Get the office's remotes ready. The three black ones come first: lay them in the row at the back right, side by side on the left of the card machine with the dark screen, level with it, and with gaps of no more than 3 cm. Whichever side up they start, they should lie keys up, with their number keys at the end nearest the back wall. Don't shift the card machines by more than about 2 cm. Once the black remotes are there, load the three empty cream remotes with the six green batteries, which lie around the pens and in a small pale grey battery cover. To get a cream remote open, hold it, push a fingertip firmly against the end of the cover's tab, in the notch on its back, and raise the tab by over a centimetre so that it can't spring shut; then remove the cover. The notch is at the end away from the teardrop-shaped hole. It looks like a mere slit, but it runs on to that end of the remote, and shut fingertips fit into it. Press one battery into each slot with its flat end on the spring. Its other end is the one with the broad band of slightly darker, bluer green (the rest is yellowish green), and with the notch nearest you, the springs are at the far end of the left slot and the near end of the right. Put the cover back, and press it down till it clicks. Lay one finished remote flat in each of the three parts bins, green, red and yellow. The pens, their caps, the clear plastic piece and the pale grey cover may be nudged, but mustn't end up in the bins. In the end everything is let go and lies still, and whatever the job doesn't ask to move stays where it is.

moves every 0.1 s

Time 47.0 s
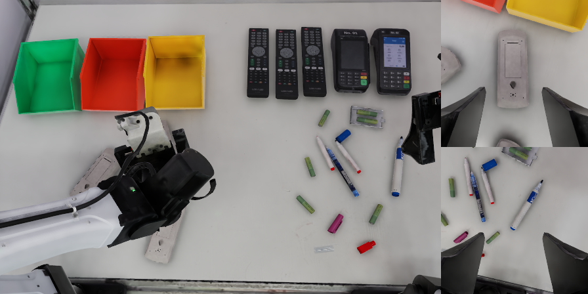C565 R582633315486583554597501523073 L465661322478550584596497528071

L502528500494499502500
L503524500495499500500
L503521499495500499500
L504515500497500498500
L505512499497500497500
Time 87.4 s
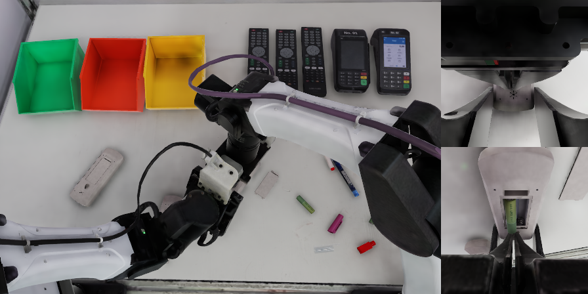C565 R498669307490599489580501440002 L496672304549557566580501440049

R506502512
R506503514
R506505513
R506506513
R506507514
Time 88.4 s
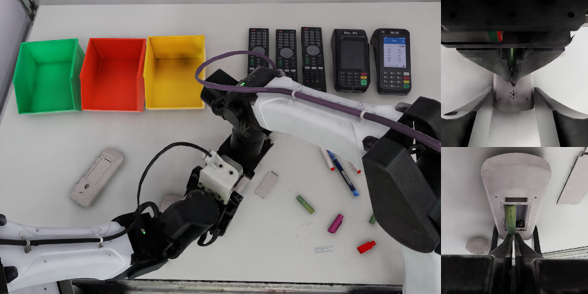C565 R499668308488599488581502441002 L496672304549557566580501440049

R505508513
R505508512
R505509509
R504509505
R501510500
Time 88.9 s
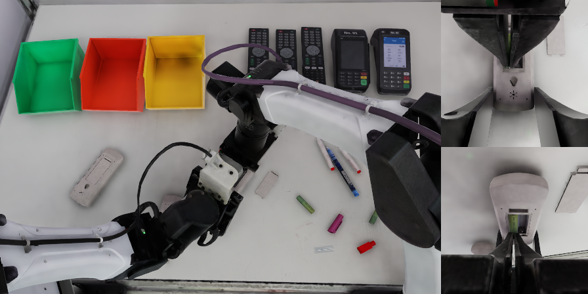C565 R501668312488599490580503440002 L496672304549557566580501440049

R499508496
R499508496
R499508497
R500508497
R500507497
R500507497
R500507497
R500507497
R500507497
R500507497
R500507497
R500507497
R501509498
R502511499
R502512500
R503514500
R502513499
R502513499
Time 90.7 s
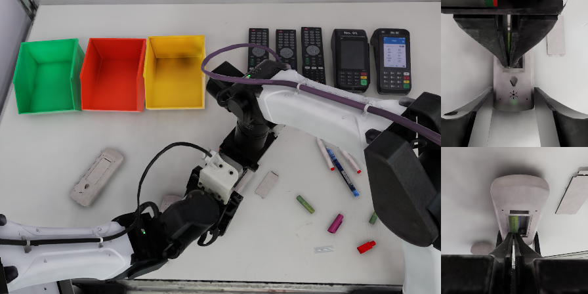C565 R501668312488599490580503440002 L496672304549557566580501440049

R502513499
R502513499
R502513498
R502513498
R502513498
R502513499
R502513498
R502513498
R502513499
R502513499
R502513498
R502502498500501500500
R502492498501500501500
R503488500502500502500
R504484501503501503500
R505482502503501503500
R505479503504501504500
R505478503504501504500
R504477502504501504500
R502478498502500505500
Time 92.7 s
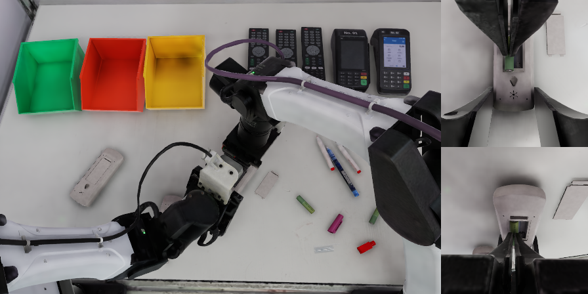C565 R503668314490599493580504440002 L496672304549557566580501440049

R500477496501500506500
R499477495501500506500
R498477494501500506500
R498477494501500506500
R498477493500500506500
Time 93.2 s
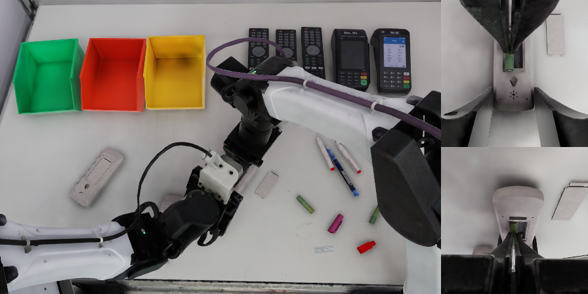C565 R503668315490599494580504440002 L496672304549557566580501440049

R497478494500500506500
R497484495500500505500
R499492495498500503500
R500500496
R501503497
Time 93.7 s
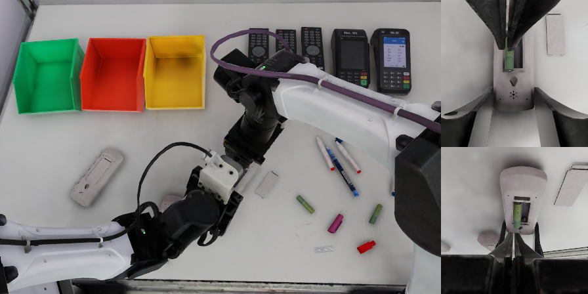C565 R502661314484599496580511440002 L496672304549557566580501440049

R501504498
R501504499
R501504499
R501504499
R501504500
R501504500
R500504500
R500503500
R495505491498501497500
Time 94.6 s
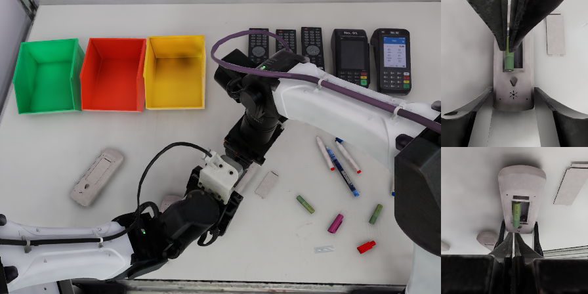C565 R502661314484599495580510440002 L496672304549557566580501440049

R490505482496502494500
R484507480496501494500
R479507480497500495500
R482507488
R488507495
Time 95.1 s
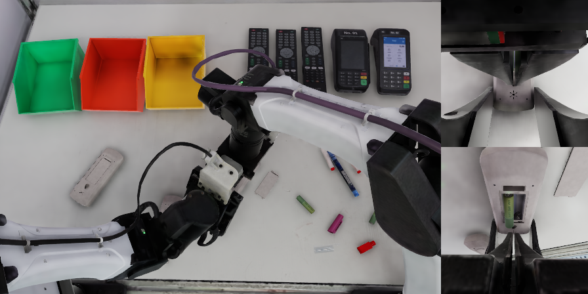C565 R499666307490599488581501442002 L496672304549557566580501440049

R493507499502503500500
R495509499501502500500
R496508498
R495505499
R495504499
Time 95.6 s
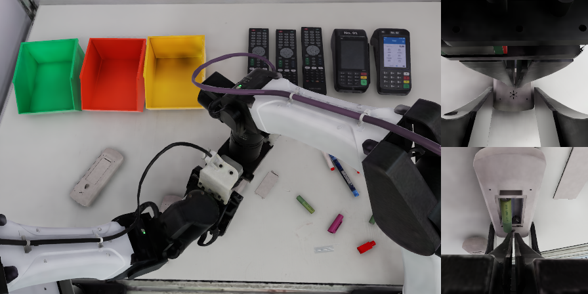C565 R499668306490599487581500441002 L496672304549557566580501440049

R495503499
R495503499
R495502499
R496502499
R497502499
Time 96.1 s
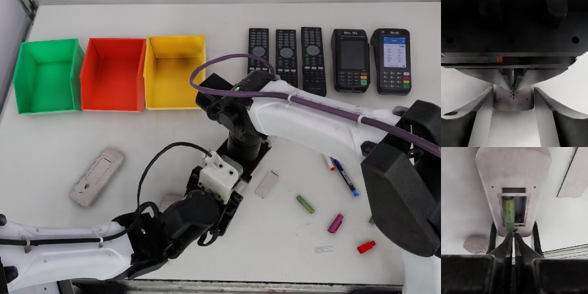C565 R498668306490599488580501440002 L496672304549557566580501440049

hold
hold
hold
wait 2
R501500503501499500500
R501501506502499501500
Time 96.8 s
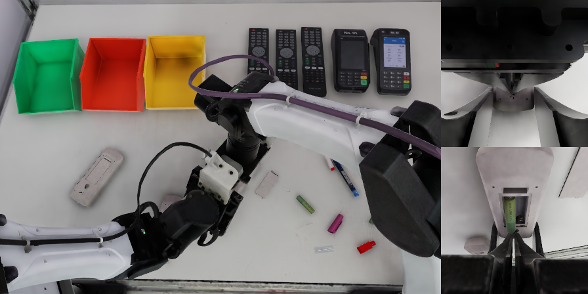C565 R498668306490599488580501440002 L496672304549557566580501440049

R502501508
R503501509
R505501510
R506501511
R507500513501499502500
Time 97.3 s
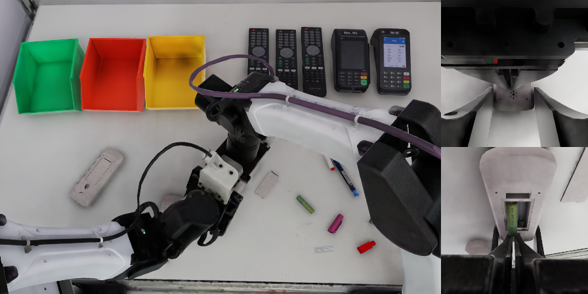C565 R498669307490599489580501440002 L496672304549557566580501440049

R507500514
R508500514
R509502515
R510504516
R511505517
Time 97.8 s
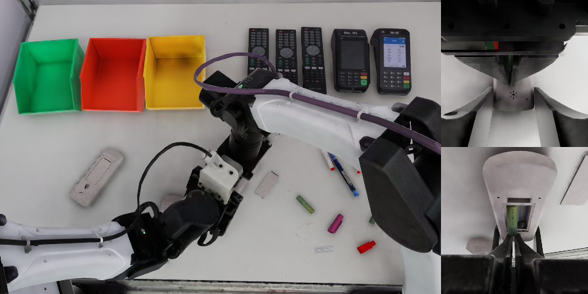C565 R498669308487598487580503441002 L496672304549557566580501440049

R511506516503500499500
R510506516503500498500
R510506515503501498500
R510506515504501498500
R510506515504501498500
R510506515504501498500
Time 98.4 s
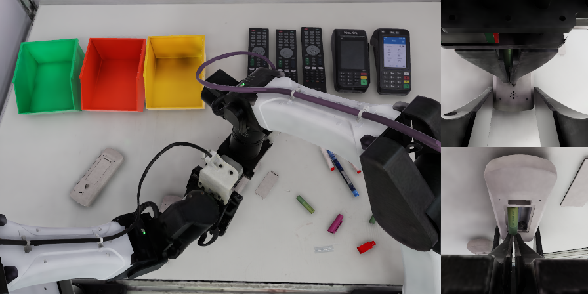C565 R499669309486598487580503441002 L496672304549557566580501440049

R509506514503501498500
R507505511503500498500
R505503507502499498500
hold
R499502499
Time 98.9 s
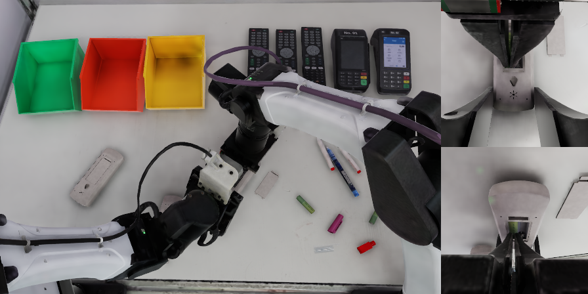C565 R501670312487599489580504440002 L496672304549557566580501440049

R499501499
R499501499
R499501499
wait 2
R500491500502500500500
R500480499503499502500
R505472501505498504500
R510463503506497505500
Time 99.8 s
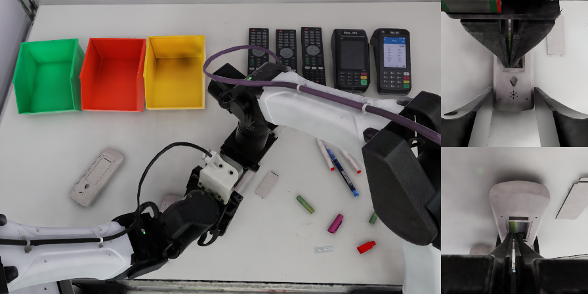C565 R502670313489599491581504442002 L496672304549557566580501440049

R529457497507492505500
R544451488505488507500
R549455481504476506506
R543461481505466506506
R530473480505455504509
